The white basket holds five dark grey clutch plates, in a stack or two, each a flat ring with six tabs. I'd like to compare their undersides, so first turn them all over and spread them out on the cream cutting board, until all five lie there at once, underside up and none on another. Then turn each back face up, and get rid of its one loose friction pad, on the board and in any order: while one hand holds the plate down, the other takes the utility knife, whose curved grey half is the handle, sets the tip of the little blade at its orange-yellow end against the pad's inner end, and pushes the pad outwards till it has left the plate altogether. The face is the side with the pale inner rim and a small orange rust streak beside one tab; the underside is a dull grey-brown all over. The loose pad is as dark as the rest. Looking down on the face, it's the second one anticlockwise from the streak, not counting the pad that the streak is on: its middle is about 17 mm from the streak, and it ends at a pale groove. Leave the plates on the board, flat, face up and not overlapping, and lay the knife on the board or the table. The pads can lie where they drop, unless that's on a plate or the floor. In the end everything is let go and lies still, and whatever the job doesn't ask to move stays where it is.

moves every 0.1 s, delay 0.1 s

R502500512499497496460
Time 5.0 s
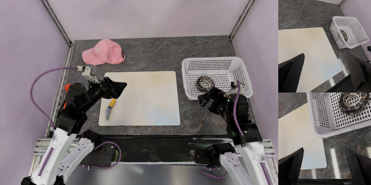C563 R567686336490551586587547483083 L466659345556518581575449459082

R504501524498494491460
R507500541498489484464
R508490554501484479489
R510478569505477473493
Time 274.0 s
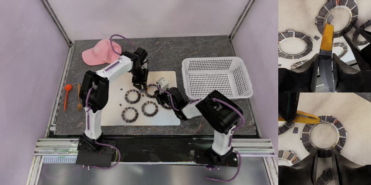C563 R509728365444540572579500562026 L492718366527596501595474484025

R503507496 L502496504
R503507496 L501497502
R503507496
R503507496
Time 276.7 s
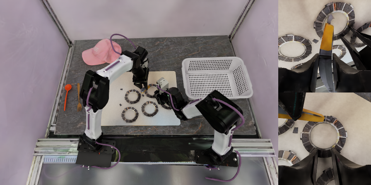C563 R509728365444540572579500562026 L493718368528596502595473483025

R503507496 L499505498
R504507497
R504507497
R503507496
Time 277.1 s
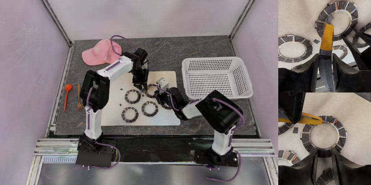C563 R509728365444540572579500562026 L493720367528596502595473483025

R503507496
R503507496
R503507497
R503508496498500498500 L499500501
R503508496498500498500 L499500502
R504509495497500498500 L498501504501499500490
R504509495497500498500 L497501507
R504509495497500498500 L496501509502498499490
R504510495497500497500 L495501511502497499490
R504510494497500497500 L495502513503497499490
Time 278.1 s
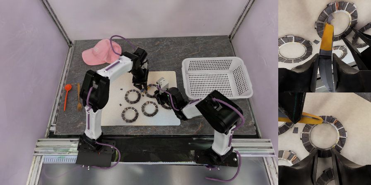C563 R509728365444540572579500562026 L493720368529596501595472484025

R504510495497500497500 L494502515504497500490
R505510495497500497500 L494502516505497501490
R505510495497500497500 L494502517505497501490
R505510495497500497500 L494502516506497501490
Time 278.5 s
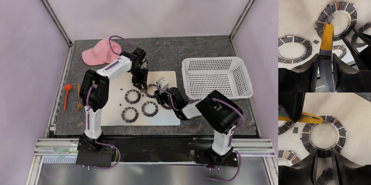C563 R509728365444540572579500562026 L493720368531595500594470485025

R504510495497500497500 L494502516506497501490
R505510495497500497500 L494502516506497502490
R504510495497500497500 L495501515506498502490
R505510495497500498500 L495501515506498502490
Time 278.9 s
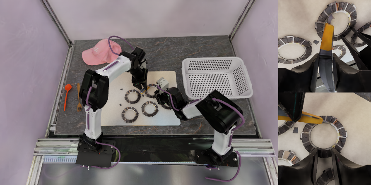C563 R509728365444540572579500562026 L493720368532595500594468486025

R504510495497500497500 L495501515506498502490
R505510495497500497500 L495501515506498502490
R504510494497500497500 L495501515506498502490
R504510495497500497500 L496501514506498502490
R504510495497500497500 L496501514505497502490
R505510495497500497500 L496501513505497502490
R505510495497500497500 L496501513505498502490
R505510495497500497500 L496501513505498502490
R504510495497500497500 L496501513505498502490
R504510495497500497500 L496501513505498502490
R504510495497500497500 L496501513505498502490
R505510495497500497500 L496501513505498502490
R505510495497500497500 L496501513505497502490
R505510495497500497500 L497501513505497502490
R504510495497500497500 L497501512505498502490
R504510495497500497500 L496501514505497502490
R504510495497500497500 L495501516506497502490
R505510495497500497500 L494501517506496502490
R505510495497500497500 L494501519506496501490
R505510495497500497500 L494501518506496501490
R504510495497500497500 L494501518506496501490
R504510495497500497500 L495501516506497502490
R504510495497500497500 L502499498
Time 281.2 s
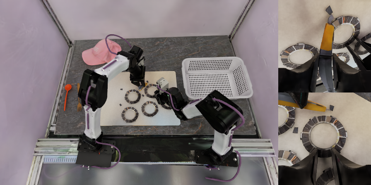C563 R509728365444540572579500562026 L488720377529595511595473488025

R505510495497500498500 L512498478492504498490
R505510495497500497500 L515498471489505496490
R504510495497500498500 L515498470489505496490
R504510494497500497500 L512497473489504496490
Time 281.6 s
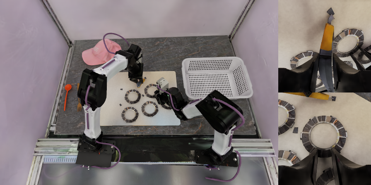C563 R509728365444540572579500562026 L487721380526595517596475488025

R504510495497500498500 L507497479491503497490
R504510495497500497500 L502497485493501497490
R504510495497500498500 L501497491495500498490
R504510495497500498500 L501498496
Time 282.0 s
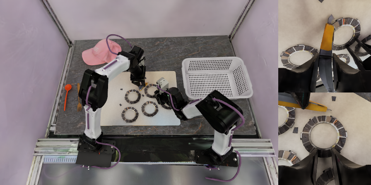C563 R509728365444540572579500562026 L490721374529595508595472487025

R504510495497500498500 L500498499
R504510495497500497500 L500498502
R504510495497500497500 L500499503
R504510495497500497500 L500499504
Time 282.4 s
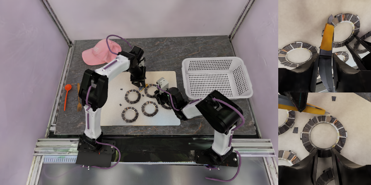C563 R509728365444540572579500562026 L490720373530595506595471487025

R504510495497500498500 L500499504
R504510495497500498500 L500499504
R505510495497500497500 L500499504
R504510495497500497500 L500499503
R504510495497500498500 L499500503
R504510495497500498500 L499500502
R504510495497500498500 L499500502
R504510495497500497500
R504510494497500497500
R504510495497500497500
R504510495497500497500
R502503498500500500500 L500498500
R500495501502500502500 L500495499
R496484506506500505500 L500489499
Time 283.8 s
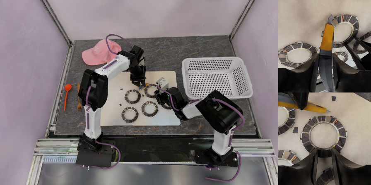C563 R509728365444540572579500562026 L490720374530595507595471487025

R493474511510500508500 L500483498
R490467514513500510500 L500477497
R488461516515500511500 L499474495
R488461516515500511500 L498476494
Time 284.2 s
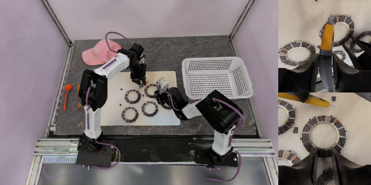C563 R509728365444540572579500562026 L491716375531595508595470487025

R488462516515500511500 L497479492
R489462517515500511500 L497485491
R489462516515500511500 L497490491
R489462516515500511500 L497492492
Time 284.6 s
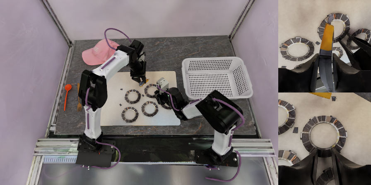C563 R509728365444540572579500562026 L491711375531595508595470487025

R488462516515500511500 L498492494
R488462516515500511500 L498492495
R488462516514500511500 L499492496
R489462516514500510500 L500492497
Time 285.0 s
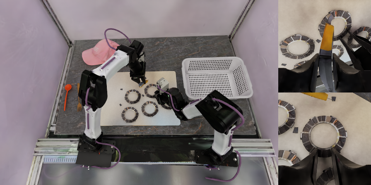C563 R509728365443539572579500562026 L490712374529595506595471488025

R489463516514500510500 L500493498
R489463515513500510500 L501493499
R489465514513500510500 L501495500
R491469512511500508500
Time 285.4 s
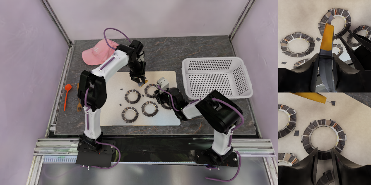C563 R508726366443536574579500562026 L490710374530595507595471488025

R492473511509500507500
R494478509507500506500 L500502500
R495483507506500504500 L500502500
R495486505504500503500 L500502500
